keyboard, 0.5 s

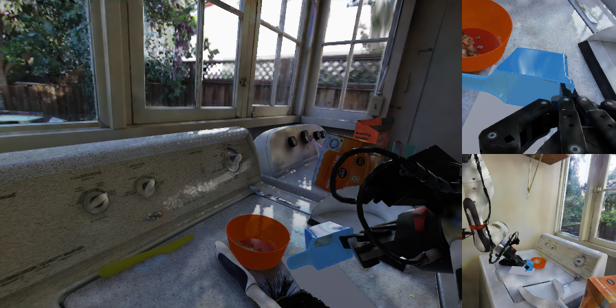R 221 236 336, -27 61 75, 87 -17 46, 2. Camera 300, 2 26 96, 100 -7 0

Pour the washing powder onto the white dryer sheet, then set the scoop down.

> d3 s8 i11 j4 x2
